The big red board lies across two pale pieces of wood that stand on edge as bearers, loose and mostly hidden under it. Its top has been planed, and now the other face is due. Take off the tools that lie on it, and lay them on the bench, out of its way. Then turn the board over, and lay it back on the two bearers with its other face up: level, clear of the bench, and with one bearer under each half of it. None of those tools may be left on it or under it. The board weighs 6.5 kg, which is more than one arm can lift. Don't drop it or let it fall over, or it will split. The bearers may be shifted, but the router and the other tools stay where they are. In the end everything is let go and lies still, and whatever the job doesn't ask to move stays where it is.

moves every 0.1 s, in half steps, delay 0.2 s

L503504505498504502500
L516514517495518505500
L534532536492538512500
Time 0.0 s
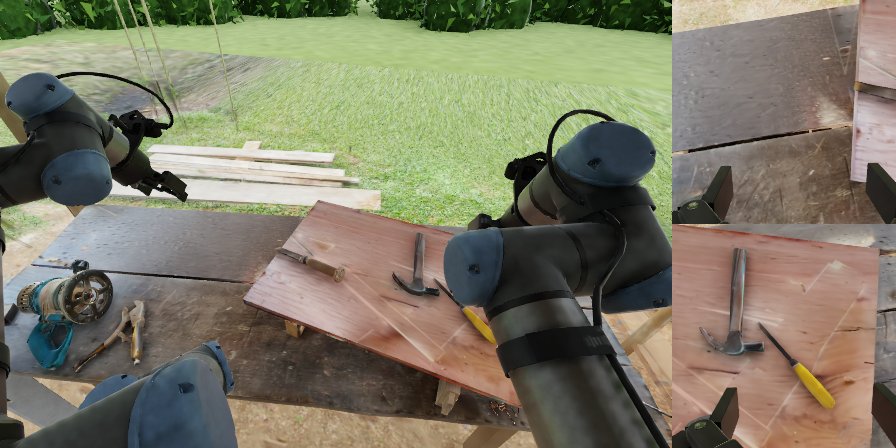C541 R579614360512589545597499477087 L400611398511588546597501476087

L557550552489560516500
L582572565486576523500
L608590572483590526500
L637610572483600528500
L661624561484608530500
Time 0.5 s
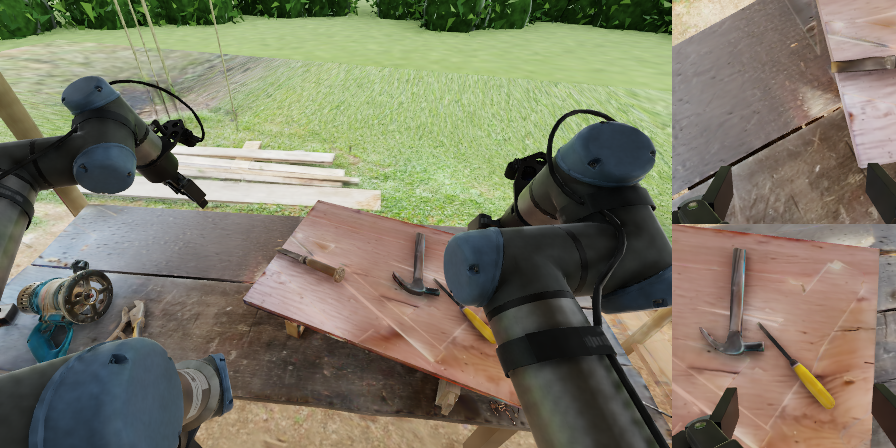C541 R579614360512589545597499477087 L415624410516594530575509434087

L682638545486610529500
L691644525487610529500
L688644503489604525500
L676636483488594523500
L651620472492580520500
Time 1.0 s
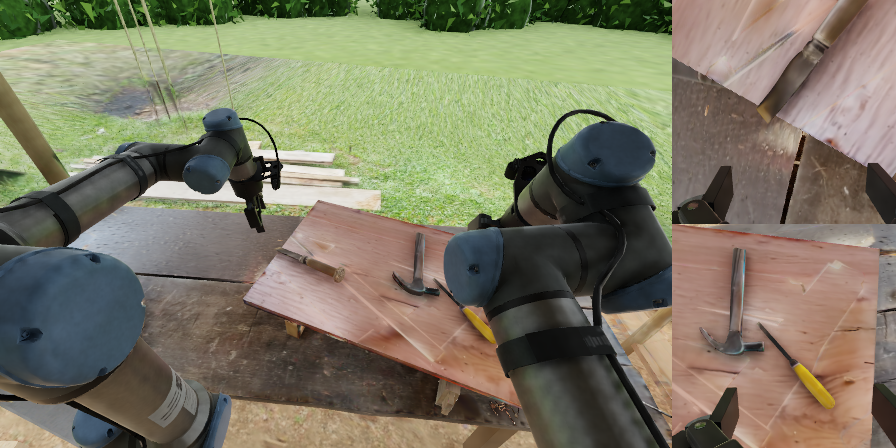C541 R579614360512589545597499477087 L454655418510599507497507400087

L616594470493562516500
L571560479498538509500
L533526491499516504500
L510506498
hold
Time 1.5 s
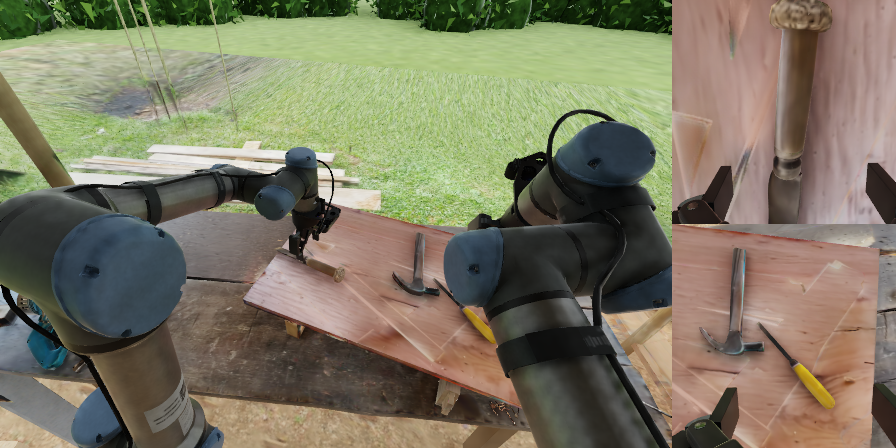C541 R579614360512589545597499477087 L478674413500600500454500411087

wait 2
R500506502498498498500
R502522510493492497500
R504546520486484493500
R507572527480476492500
R510592531476470491500
